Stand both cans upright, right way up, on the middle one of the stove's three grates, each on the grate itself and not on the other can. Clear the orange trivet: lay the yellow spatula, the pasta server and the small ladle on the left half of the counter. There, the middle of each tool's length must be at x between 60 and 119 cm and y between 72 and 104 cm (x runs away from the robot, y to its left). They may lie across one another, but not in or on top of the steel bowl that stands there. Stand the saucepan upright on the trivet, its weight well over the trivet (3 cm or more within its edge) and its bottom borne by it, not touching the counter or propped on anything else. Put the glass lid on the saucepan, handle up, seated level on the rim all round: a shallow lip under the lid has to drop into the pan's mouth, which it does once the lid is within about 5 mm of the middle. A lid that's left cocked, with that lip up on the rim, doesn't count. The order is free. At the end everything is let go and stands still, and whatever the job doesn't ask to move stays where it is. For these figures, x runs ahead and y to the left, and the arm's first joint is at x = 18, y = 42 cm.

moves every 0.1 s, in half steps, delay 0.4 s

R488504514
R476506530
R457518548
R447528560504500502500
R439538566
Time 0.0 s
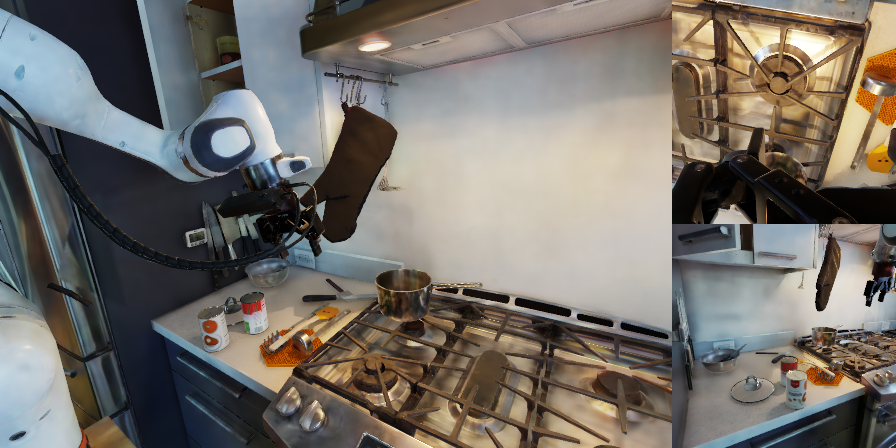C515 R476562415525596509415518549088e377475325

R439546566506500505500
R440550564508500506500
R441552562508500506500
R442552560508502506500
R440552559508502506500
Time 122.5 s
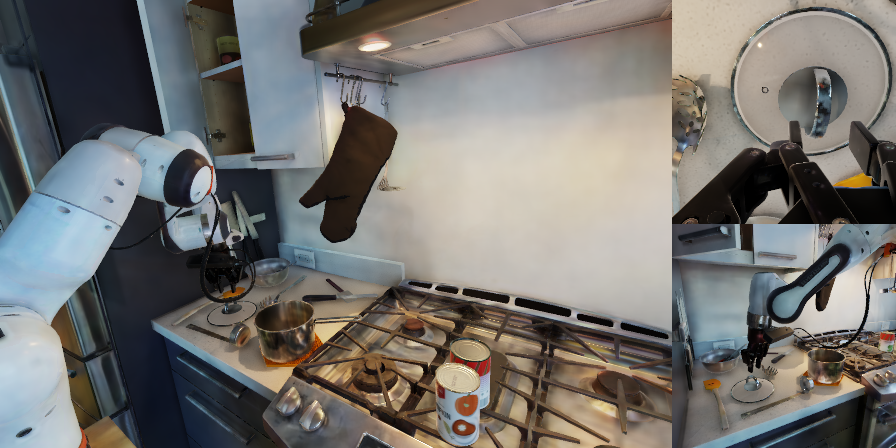C515 R393621511499599517400498507040e414505395

R497510505
R500504504
R502500501
hold
hold
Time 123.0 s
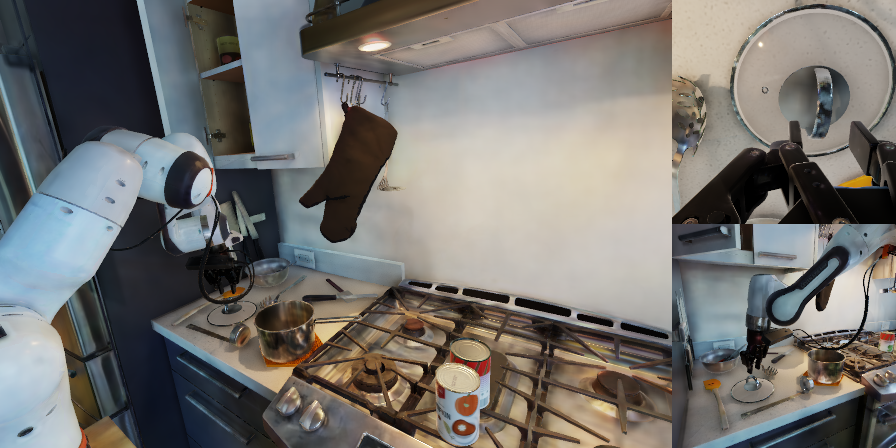C515 R392622511501599517400500508040e414506396

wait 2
R498514504500510500500
R496526507500518500500
R495528509500518500500
R495532511499512502500
R494532512501506503500
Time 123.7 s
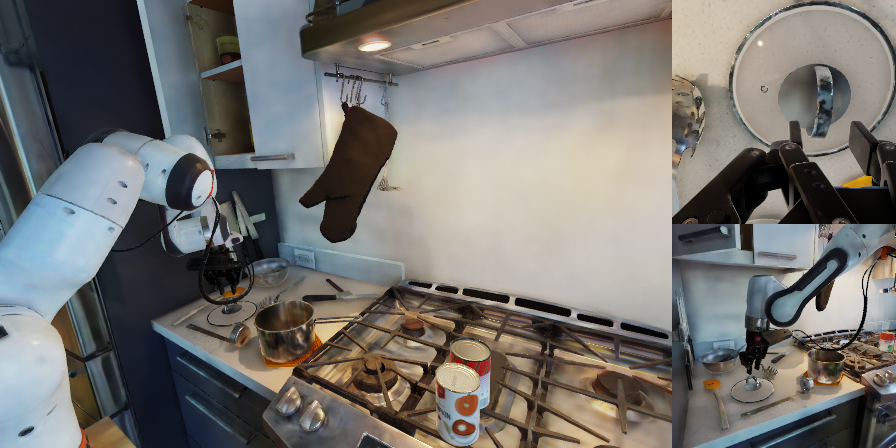C515 R393623512502599517400500509040e414507397

R498530513
R500528513
R498522513
R495520513
R495520513
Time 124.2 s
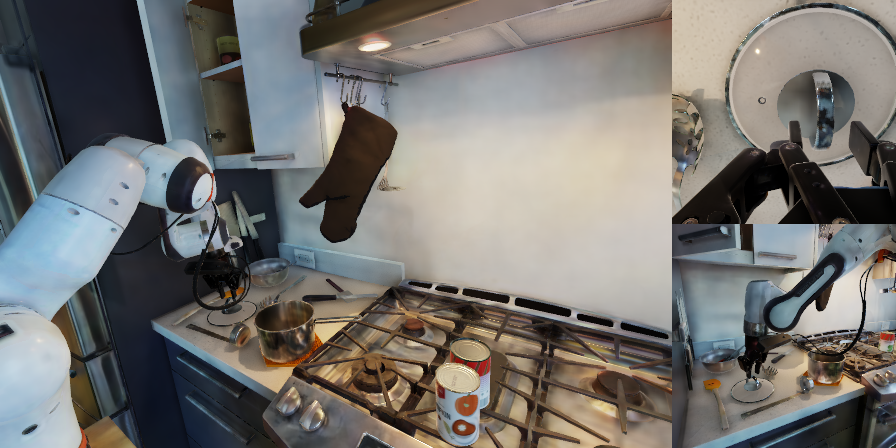C515 R392628512503599516401501517040e413509399

R495520513
R494514512
R494510512
R494506512
R494504512
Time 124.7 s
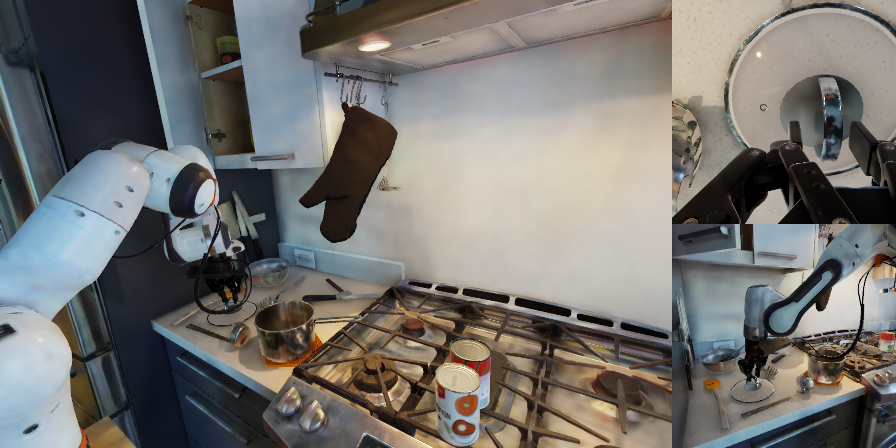C515 R393631512504599515402501518040e413511401

R494504512
R495504511
R496504507
R498502504
hold
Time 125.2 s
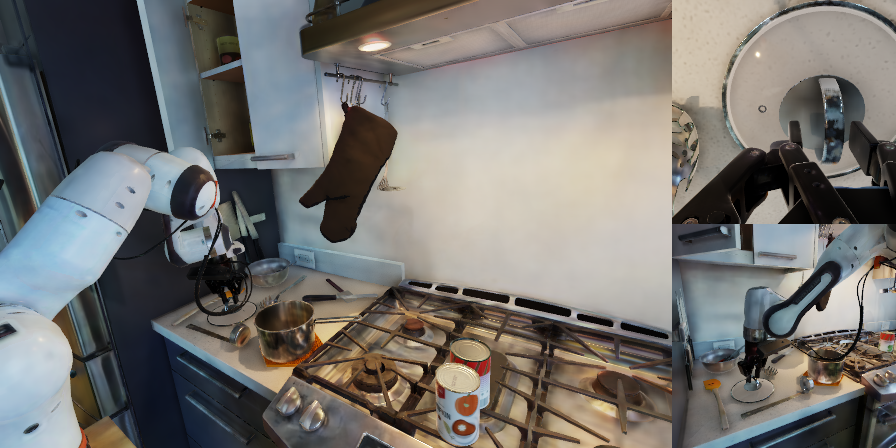C515 R393632513503599515402500518040e413512401

hold
hold
hold
R501498498500500500460
R501498498500500500460
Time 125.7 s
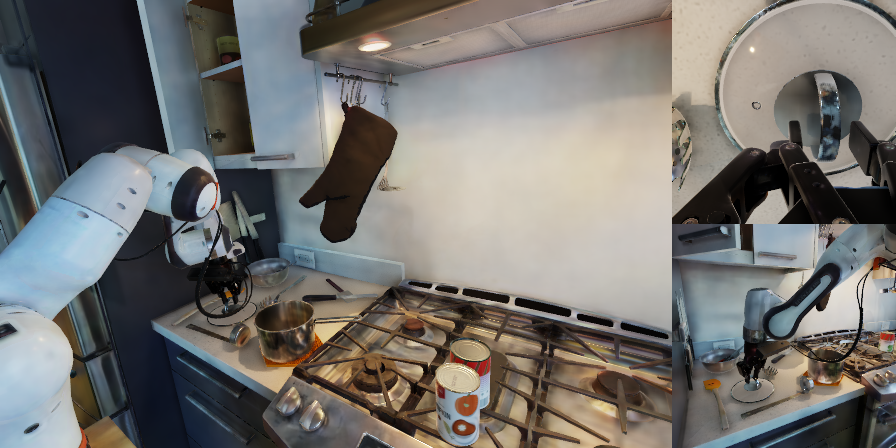C515 R392633514502599517402499517040e413513402

R501498498500500500464
R501498498500500500474
R501498498500500500484
R501498498500500500487
R501498498500500500487
R501498498500500500487
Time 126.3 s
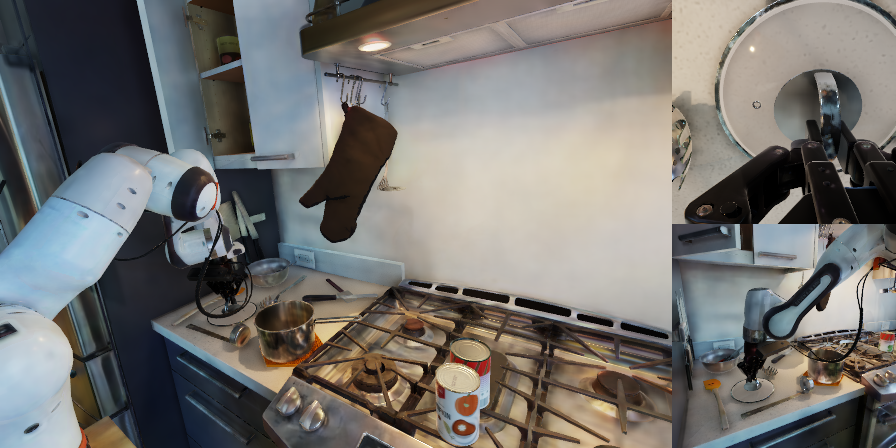C515 R392633514502599517402499517014e413512402

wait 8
R501482503
R503464508503500499490
R503436508
R502410505
R505394496
R510390480
R521398459
R529406443494496499490
R540424426492496498490
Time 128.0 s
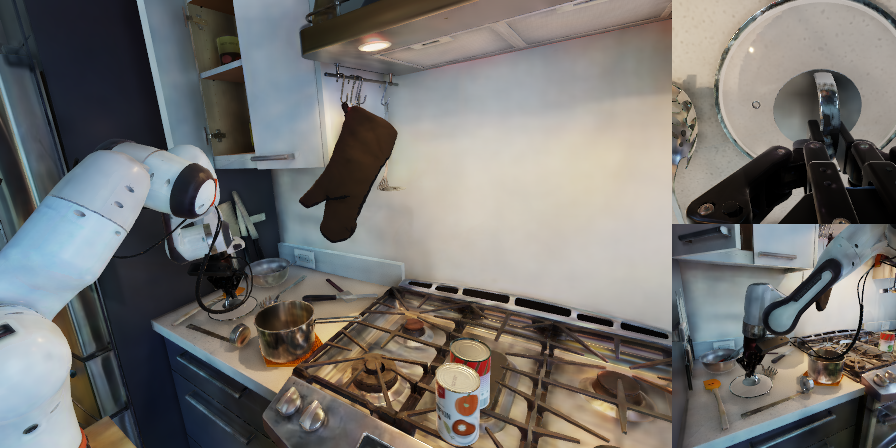C515 R393627517503598520402499518013e413510400

R547436416492496498490
R551446409492496498490
R552450408494496499490
R553450410496494500490
R551446414498494499490
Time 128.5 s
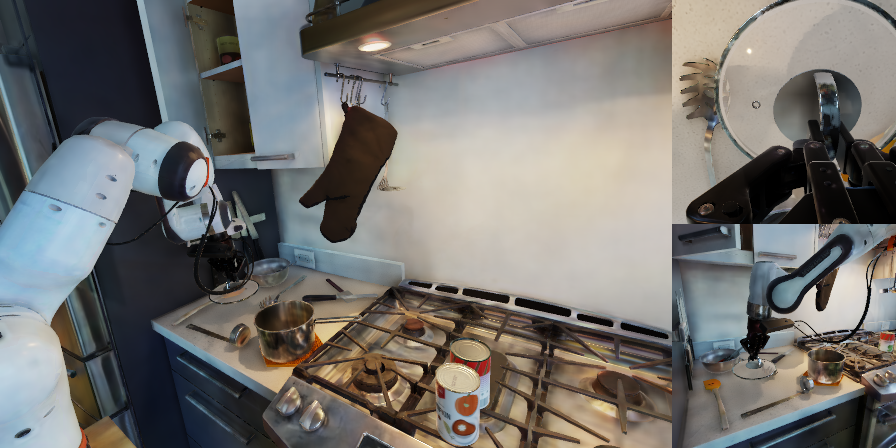C515 R399610512503598521402499520013e414500391

R551444418e461434422
R549444422e454438423
R549446422
R551448423
R554454422498496499490
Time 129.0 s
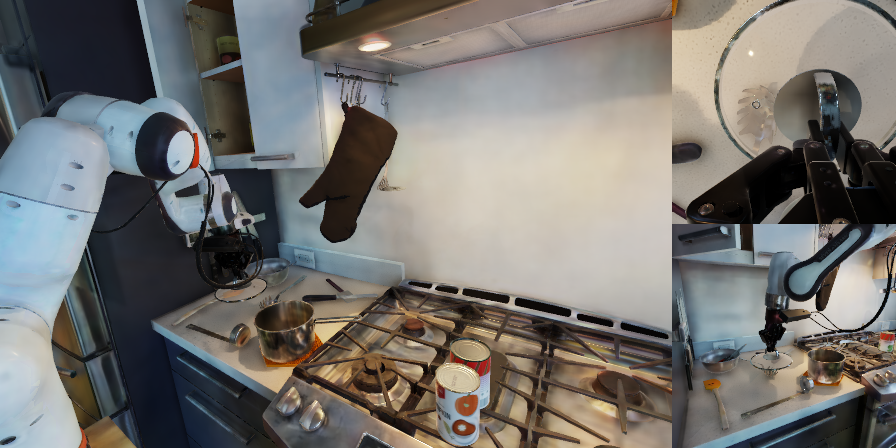C515 R411604499503598518402499520013e414491379

R556460421
R557464424
R555468423
R554470425501494498490
R554472425502494496490
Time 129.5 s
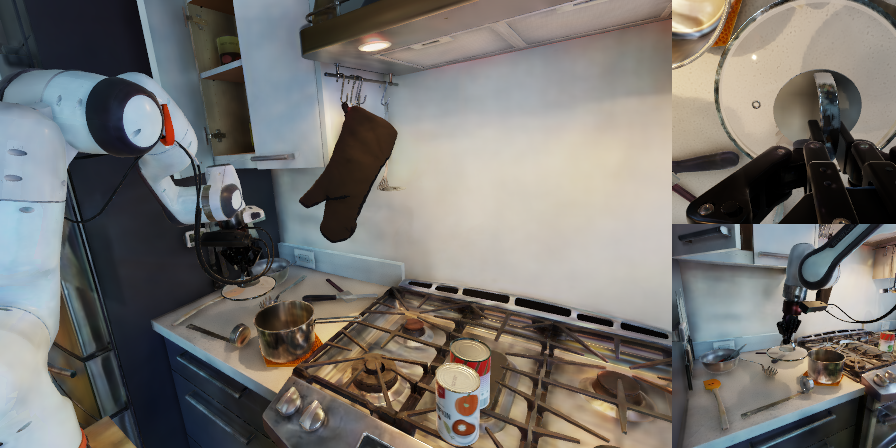C515 R422597486502598517402499520013e409483368

R556472425502494496490
R555472427502494496490
R557474428502494496490
R558478431502496496490
R542480449
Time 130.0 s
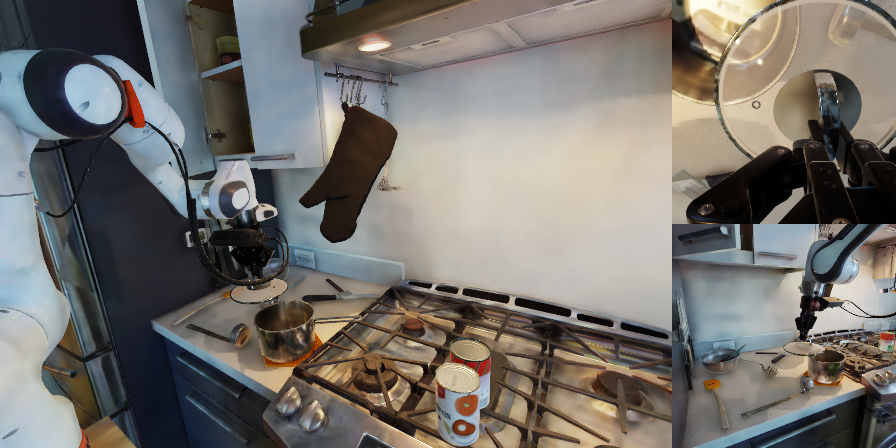C515 R433595475501599517402498520013e402478361

R539490459
R534496468501494498490
R533500474503494499490
R524496483503494499490
R520500492
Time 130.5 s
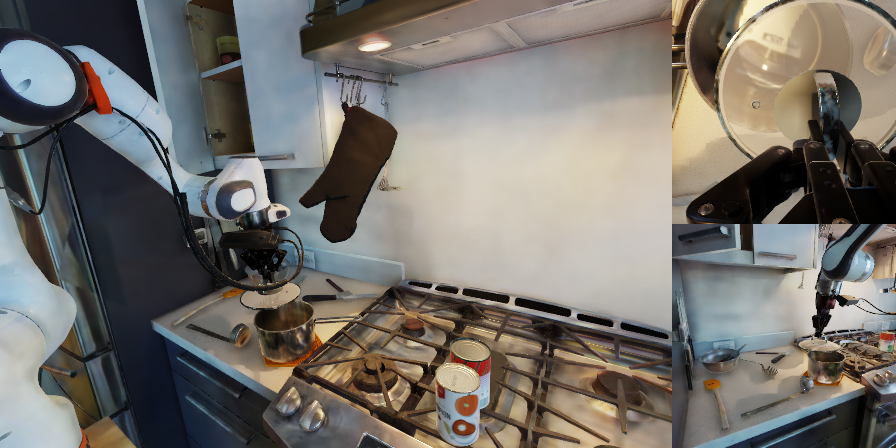C515 R444593462502599516402499520013e395476357

R514502498
R513504500504496500490
R514506503504494502490
R513506505504494502490
R510510507504494502490
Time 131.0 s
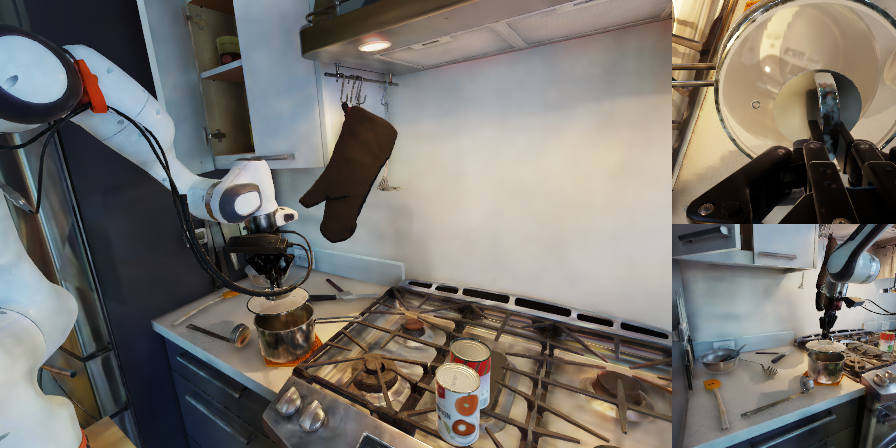C515 R449595457503599515402500520013e395476356

R509512509504494502490
R506514510502494501490
R506510510502494501490
R505504512503494499490
R505500512
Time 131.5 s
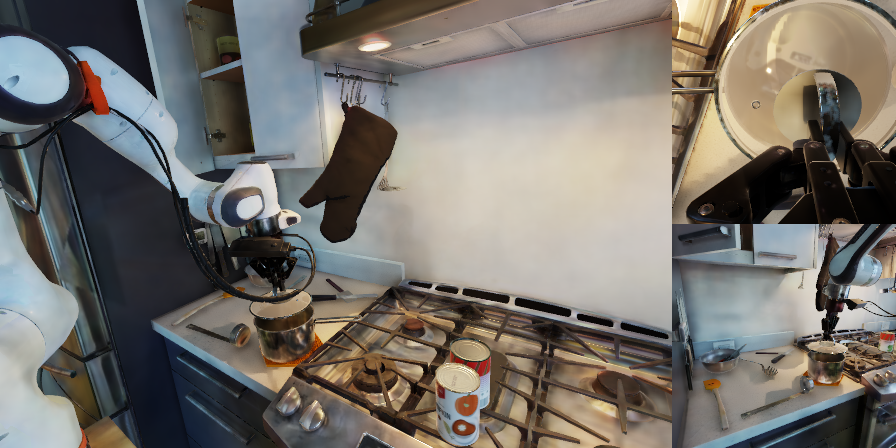C515 R451597456503599516402499520013e396476356

R505496512
R503496511
R503496511
R502496510
R503496508
